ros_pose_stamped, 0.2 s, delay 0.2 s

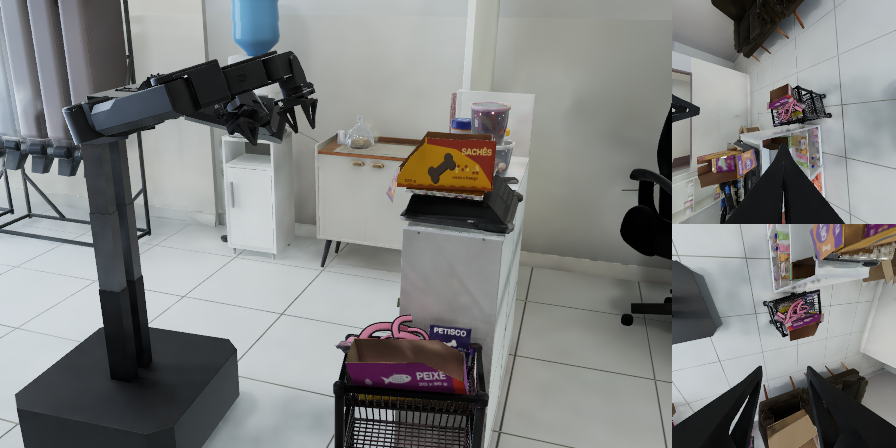R 708 -105 302, 31 3 -95, 94 -13 30, 51. L 529 -34 233, 56 -51 -65, -71 10 -69, 0. Base. Camera 1271 -1752 659, -26 90 -34, 96 28 0
right_pose: {position: {x: 0.7077, y: -0.1049, z: 0.3022}, orientation: {x: 0.742, y: 0.652, z: 0.125, w: 0.093}}
right_gripper: {position: 0.0506}
left_pose: {position: {x: 0.5287, y: -0.0336, z: 0.2328}, orientation: {x: -0.532, y: 0.736, z: -0.411, w: 0.085}}
left_gripper: {position: 0.0000}
base: {forward: 0.0000, left: 0.0000, turn_left: 0.000}

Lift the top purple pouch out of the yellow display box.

right_pose: {position: {x: 0.7077, y: -0.1048, z: 0.3022}, orientation: {x: 0.742, y: 0.653, z: 0.125, w: 0.092}}
right_gripper: {position: 0.0503}
left_pose: {position: {x: 0.5287, y: -0.0338, z: 0.2329}, orientation: {x: -0.532, y: 0.735, z: -0.411, w: 0.085}}
base: {forward: 0.0202, left: -0.0015, turn_left: 0.011}
